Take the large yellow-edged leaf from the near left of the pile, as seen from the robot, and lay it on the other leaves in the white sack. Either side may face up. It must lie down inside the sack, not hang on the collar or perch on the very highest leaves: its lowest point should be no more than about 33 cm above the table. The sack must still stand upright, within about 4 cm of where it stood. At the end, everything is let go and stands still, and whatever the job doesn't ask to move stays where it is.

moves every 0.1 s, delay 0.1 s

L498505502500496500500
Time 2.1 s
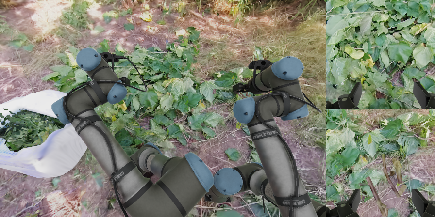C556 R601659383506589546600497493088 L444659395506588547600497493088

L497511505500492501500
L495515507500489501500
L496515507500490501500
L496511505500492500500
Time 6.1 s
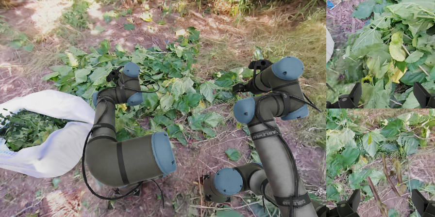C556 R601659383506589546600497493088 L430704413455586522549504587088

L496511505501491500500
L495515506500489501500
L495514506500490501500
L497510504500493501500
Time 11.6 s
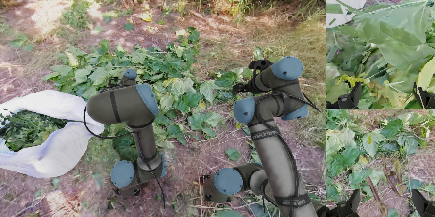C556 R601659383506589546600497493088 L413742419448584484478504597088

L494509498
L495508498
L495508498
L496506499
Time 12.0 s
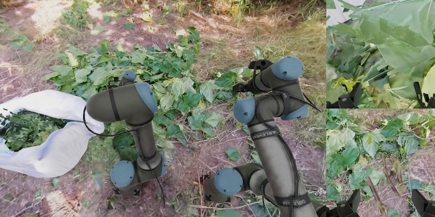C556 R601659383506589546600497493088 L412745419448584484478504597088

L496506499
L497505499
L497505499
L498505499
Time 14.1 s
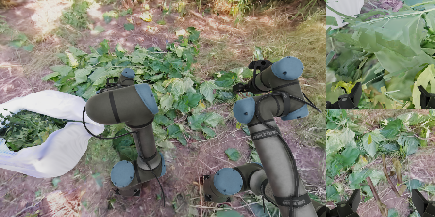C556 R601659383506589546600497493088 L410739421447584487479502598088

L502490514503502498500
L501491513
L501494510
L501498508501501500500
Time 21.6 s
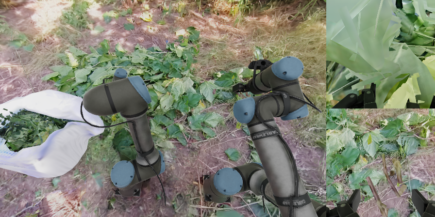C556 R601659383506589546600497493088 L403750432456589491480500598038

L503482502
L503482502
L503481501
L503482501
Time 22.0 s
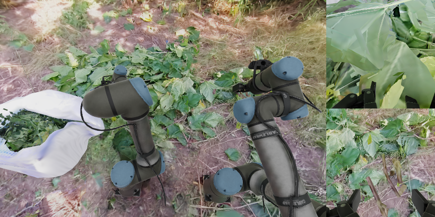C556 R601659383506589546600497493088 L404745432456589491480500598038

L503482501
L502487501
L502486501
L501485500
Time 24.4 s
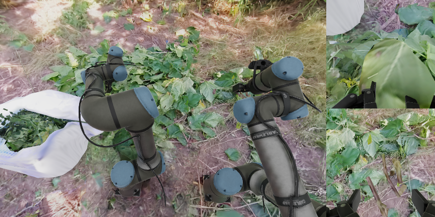C556 R601659383506589546600497493088 L405712430458590487469499595038

L499481498500496499490
L498481498500496500490
L498482498501497500490
L498482497501497500490
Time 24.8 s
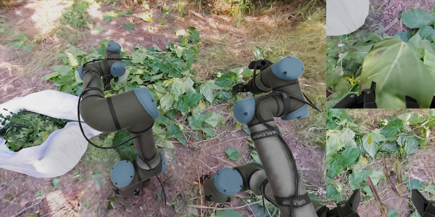C556 R601659383506589546600497493088 L405706429459590485465499594038

L499487498
L499486498500497500490
L498486498
L497481497501497500490
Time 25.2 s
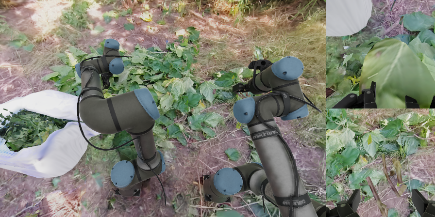C556 R601659383506589546600497493088 L405702428460590485462499593038

L497482497501497500490
L497482496501496500490
L498483497500496500490
L498482496501496500490
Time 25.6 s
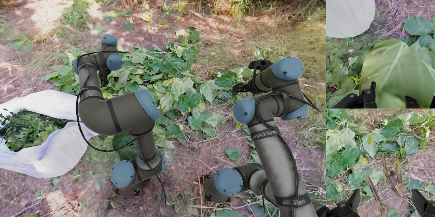C556 R601659383506589546600497493088 L404696427461591484458499591038

L498482497501497500490
L498487497
L498487498500498500490
L498486496500497499490
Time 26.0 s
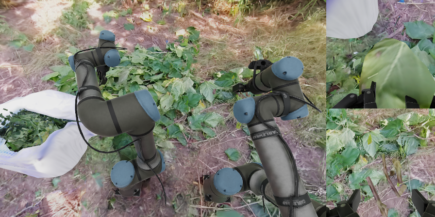C556 R601659383506589546600497493088 L403691426462591483456498590038

L497482496501496499490
L497483495501497500490
L497483496501497500490
L497483495500497500490
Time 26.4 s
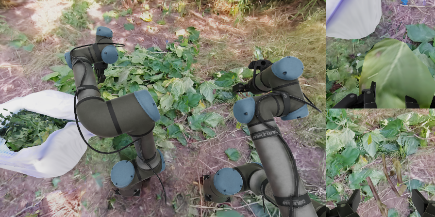C556 R601659383506589546600497493088 L403686424463591482452498588038

L497482495500496500490
L497482495501496500490
L497487497
L497488496501498500490
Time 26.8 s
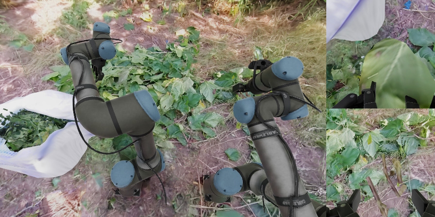C556 R601659383506589546600497493088 L401679423464591481448498585038

L497487495500498500490
L496483493500497500490
L496483493501496500490
L497483493501496500490
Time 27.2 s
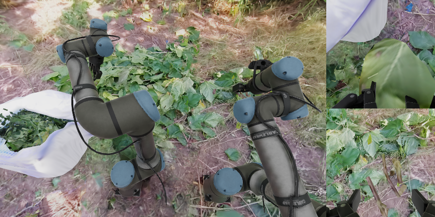C556 R601659383506589546600497493088 L400675421465591479445498584038

L497483493501497500490
L497483493500497499490
L496484493500497499490
L497488495
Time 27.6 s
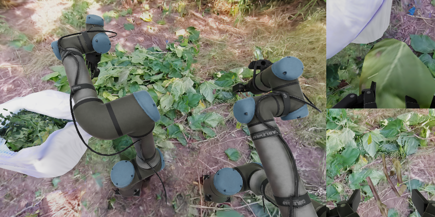C556 R601659383506589546600497493088 L399670419466592479442498582038

L497490495501498500490
L497489493501497500490
L496485491501496500490
L495485491500496500490
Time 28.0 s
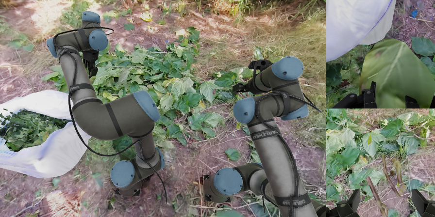C556 R601659383506589546600497493088 L398666416468592478439498579038

L495485491500497500490
L495485490501497500490
L496485490501497500490
L496485490501497500490
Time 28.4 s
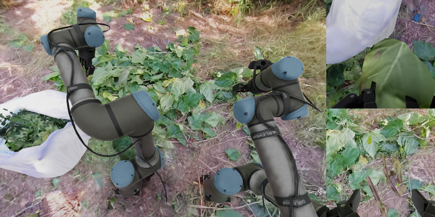C556 R601659383506589546600497493088 L396661413469592477437498577038

L497489494
L497490492500497500490
L497490491500497500490
L495488487501496500490
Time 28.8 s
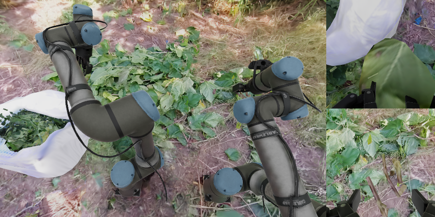C556 R601659383506589546600497493088 L395658411470592476434498575038

L495488488501497500490
L495488487501497499490
L495488488500497499490
L495488487501497500490
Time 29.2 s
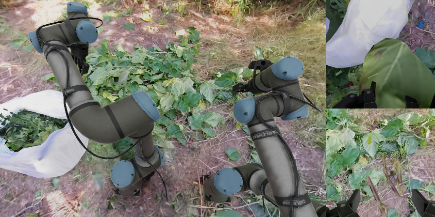C556 R601659383506589546600497493088 L393654406471593475431498572038

L495488488501497500490
L496491491
L496493490500497500490
L496493489500497500490
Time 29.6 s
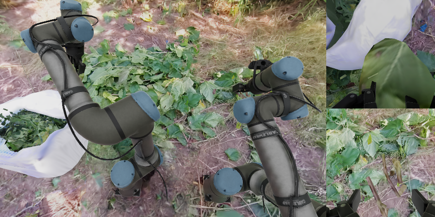C556 R601659383506589546600497493088 L392651403473593475429498570038

L495491485500496500490
L494491485501497500490
L494491485501497500490
L494492485501497500490
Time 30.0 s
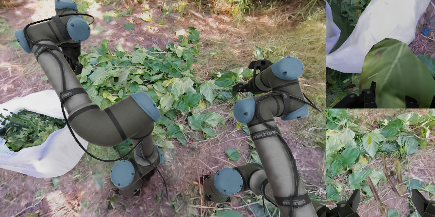C556 R601659383506589546600497493088 L390648398474593474426498567038

L495493486500497499490
L495492486500497500490
L496494490
L496494489500498500490
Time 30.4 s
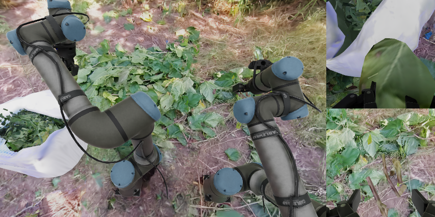C556 R601659383506589546600497493088 L388646393475593474424498564038

L496495487501497500490
L494494484501496500490
L494495484501496500490
L494496485500497499490
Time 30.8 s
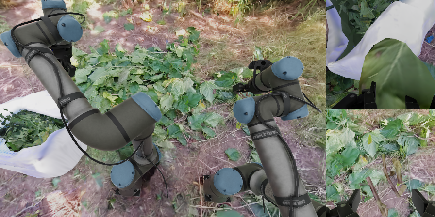C556 R601659383506589546600497493088 L386644389476593473421498562038

L495495484500497499490
L495495484500497500490
L494495484501497500490
L496497489
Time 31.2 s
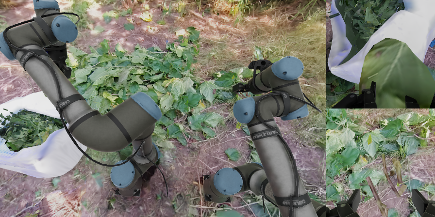C556 R601659383506589546600497493088 L383643383478594473419498558038

L496498489500498500490
L496498488500497500490
L494497484500496500490
L494497484500497499490
